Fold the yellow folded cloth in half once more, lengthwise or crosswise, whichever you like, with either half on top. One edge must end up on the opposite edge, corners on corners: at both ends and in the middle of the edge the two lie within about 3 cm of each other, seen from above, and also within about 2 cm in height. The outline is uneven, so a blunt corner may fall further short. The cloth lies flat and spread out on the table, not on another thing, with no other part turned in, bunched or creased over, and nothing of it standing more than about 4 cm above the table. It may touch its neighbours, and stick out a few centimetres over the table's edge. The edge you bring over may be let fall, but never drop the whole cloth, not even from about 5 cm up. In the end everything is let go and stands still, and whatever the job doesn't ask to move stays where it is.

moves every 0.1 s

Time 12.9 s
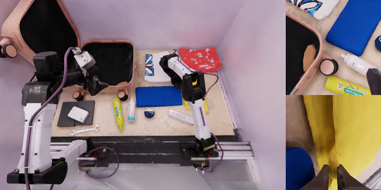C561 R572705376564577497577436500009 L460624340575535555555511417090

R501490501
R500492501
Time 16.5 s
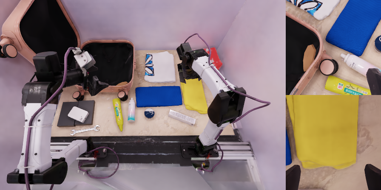C561 R575670368538585536592461497070 L460624340575535555555511417090

R510469503506494506500
R506481504502495504500
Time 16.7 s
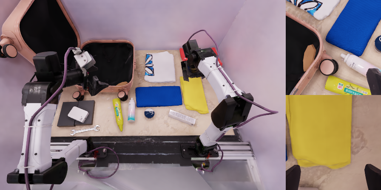C561 R577665368535585540593463498070 L460624340575535555555511417090

R502490506500497503500
R500492506500498503500
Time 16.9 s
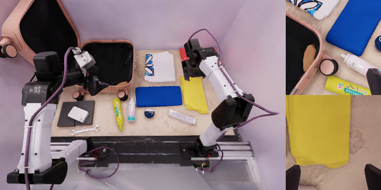C561 R578664368534585540593464500070 L460624340575535555555511417090

R500494506
R499496506
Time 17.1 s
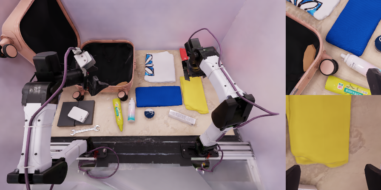C561 R578664368533586539593464501070 L460624340575535555555511417090

R500497507
R500497507
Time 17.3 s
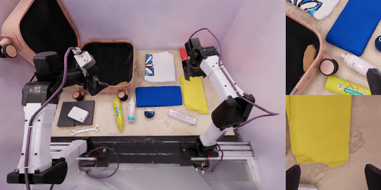C561 R578663368532586540594465501070 L460624340575535555555511417090

R500497507
R499501505
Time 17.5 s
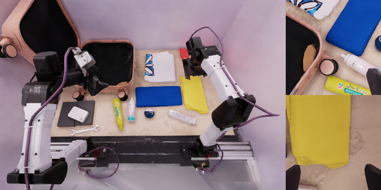C561 R578662368532586541594465500070 L460624340575535555555511417090

R499503504
R499504502
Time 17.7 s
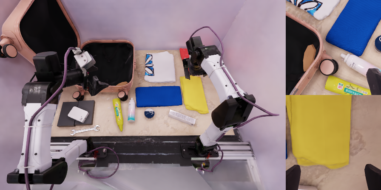C561 R578663369531586541594466500070 L460624340575535555555511417090

R499503502
hold
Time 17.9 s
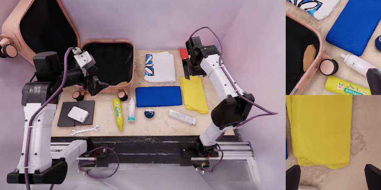C561 R577663369531586540594466500070 L460624340575535555555511417090

hold
hold
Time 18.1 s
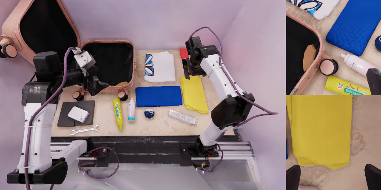C561 R577663369531586540594466500070 L460624340575535555555511417090

hold
hold
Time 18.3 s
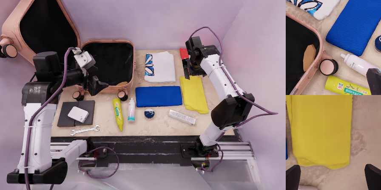C561 R577663369531586540594466500070 L460624340575535555555511417090

hold
hold
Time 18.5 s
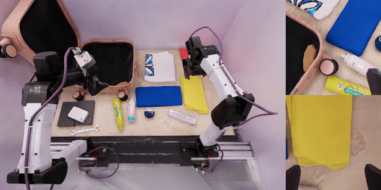C561 R577663369531586540594466500070 L460624340575535555555511417090

hold
hold
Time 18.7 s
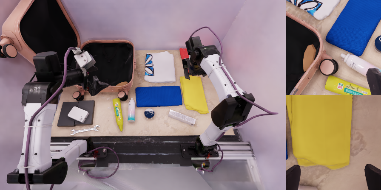C561 R577663369531586540594466500070 L460624340575535555555511417090

hold
hold
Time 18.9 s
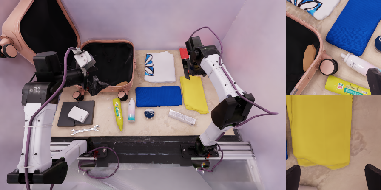C561 R577663369531586540594466500070 L460624340575535555555511417090

hold
hold
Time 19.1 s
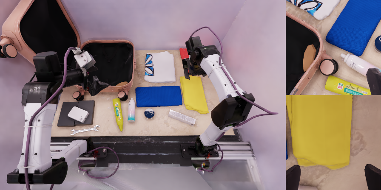C561 R577663369531586540594466500070 L460624340575535555555511417090

done
